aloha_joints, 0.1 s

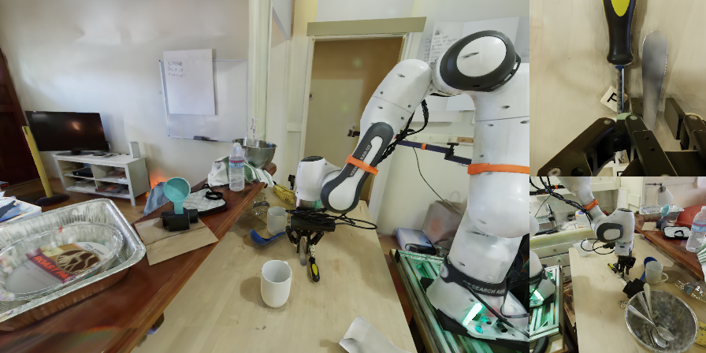R joints -32 13 22 -145 -12 157 78, 453 -61 16, -1 0 -100, 98 20 0, 29. Camera 419 598 529, 26 -90 -34, -96 -29 4
[-0.550, 0.233, 0.380, -2.529, -0.204, 2.732, 1.367, 0.33]

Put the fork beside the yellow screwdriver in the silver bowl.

[-0.546, 0.235, 0.376, -2.529, -0.212, 2.738, 1.370, 0.32]
